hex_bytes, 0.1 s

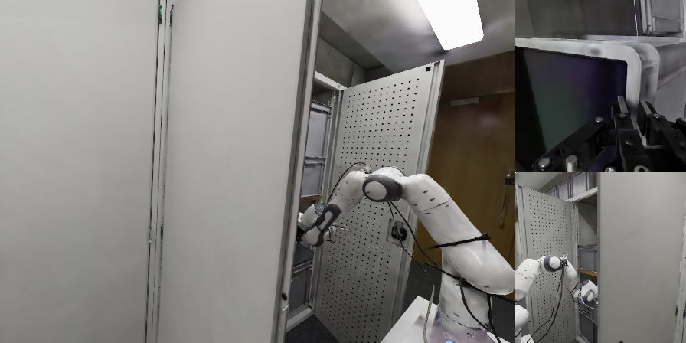R 265 506 1161, -26 76 60, 32 65 -69, 14. Camera 832, 1 9 100, 100 -9 0

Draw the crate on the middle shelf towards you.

8017FD805800800800FF7
